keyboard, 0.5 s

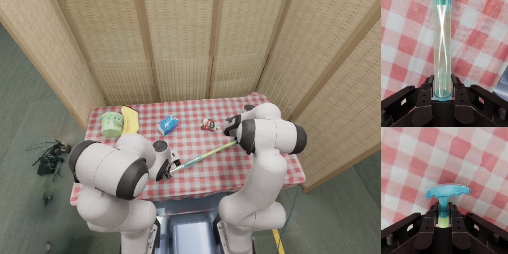R 331 1123 672, 0 100 0, 45 0 -89, 17. L -122 1120 441, 0 100 0, 45 0 -89, 26. Camera 1164, 2 82 57, 100 -2 0

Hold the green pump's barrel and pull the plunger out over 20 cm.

R> d7 f12 w4 x17 L> f12 s1 x26
